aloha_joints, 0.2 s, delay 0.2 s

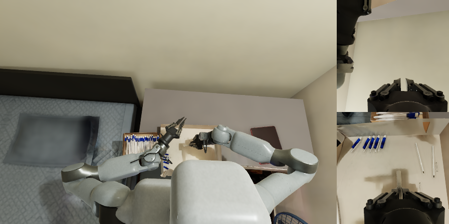R joints -6 31 -64 109 24 -29 -37, 322 -94 57, -3 43 -90, 100 8 1, 9. L joints 40 -41 43 -123 139 9 33, 416 -36 300, 79 -61 -8, 59 79 -17, 13. Camera 68 44 1289, 36 1 -93, 4 -100 1
[0.701, -0.719, 0.758, -2.144, 2.435, 0.163, 0.579, 0.15, -0.104, 0.533, -1.116, 1.901, 0.411, -0.512, -0.653, 0.10]

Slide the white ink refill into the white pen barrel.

[0.694, -0.713, 0.759, -2.147, 2.419, 0.143, 0.566, 0.16, -0.120, 0.599, -1.146, 1.851, 0.379, -0.548, -0.638, 0.00]
